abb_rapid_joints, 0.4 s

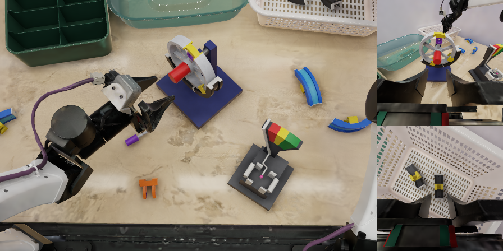R joints -9 150 142 -40 -22 -24, 632 -350 75, 66 28 -70, 40 -92 1, 48. L joints -30 83 21 62 17 0, 316 64 158, 68 -73 -1, -73 -68 1, 50. Camera -2 -2 848, 33 1 -94, 1 -100 -1
T_ROB_R: MoveAbsJ [-8.6,149.7,141.6,-40.4,-22.0,-24.1], vmax, fine, tool0;
T_ROB_R: g_MoveTo 47.8;
T_ROB_L: MoveAbsJ [-29.8,83.2,21.3,62.1,17.4,0.0], vmax, fine, tool0;
T_ROB_L: g_MoveTo 49.6;

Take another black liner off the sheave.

T_ROB_R: MoveAbsJ [-5.0,145.3,146.8,-52.1,-19.1,-20.8], vmax, fine, tool0;
T_ROB_R: g_MoveTo 48.0;
T_ROB_L: g_MoveTo 50.2;
